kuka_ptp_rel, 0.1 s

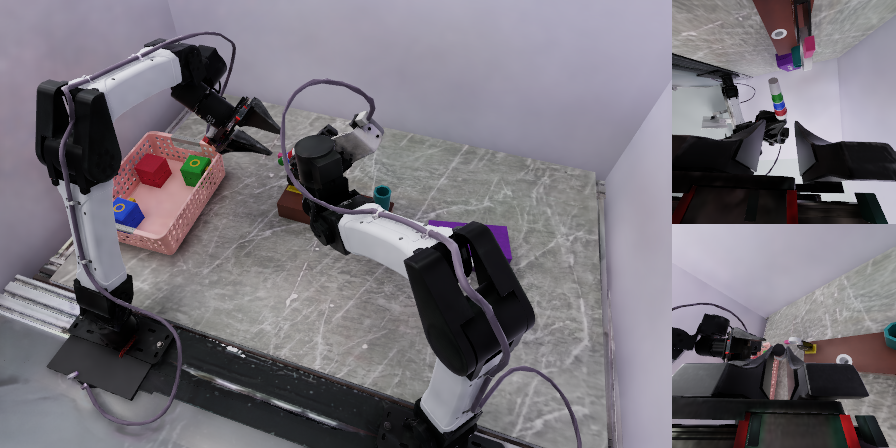R joints 52 95 61 24 33 50, 366 48 243, 94 32 -13, 14 -70 -70, 19. L joints -2 112 100 -73 52 -83, 377 138 223, 4 -79 -61, 97 -11 20, 48. Camera -211 -204 799, 59 21 -78, 33 -95 -1

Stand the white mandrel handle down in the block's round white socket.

R: PTP_REL {A1 -0.02, A2 -0.07, A3 0.18, A4 -0.21, A5 0.10, A6 -0.07}
R: GRIP(0.0)
L: PTP_REL {A1 -0.03, A2 0.11, A3 0.08, A4 0.04, A5 -0.12, A6 0.18}
L: GRIP(49.2)
